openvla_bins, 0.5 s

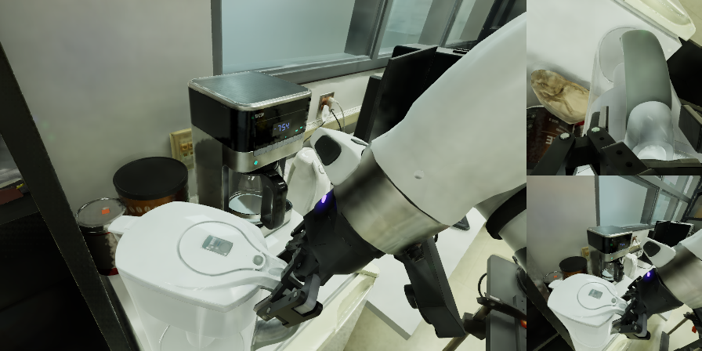R 10 139 344, -52 64 57, -29 50 -82, 65. Camera 653, 7 -83 -55

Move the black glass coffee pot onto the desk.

149 86 127 128 142 139 255
